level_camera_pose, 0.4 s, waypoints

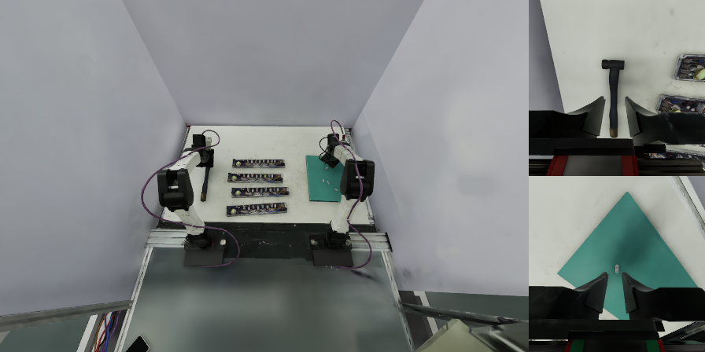R 369 906 610, 33 87 36, 68 5 -73, 26. L -342 877 588, -15 85 50, 99 15 5, 40. Camera 967, -1 86 50, 100 1 0
R592727402533587536568505427026 L414719397485585550599515505040

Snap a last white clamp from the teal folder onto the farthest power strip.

R593728402533588533567503426027 L449719402497589546600506496005
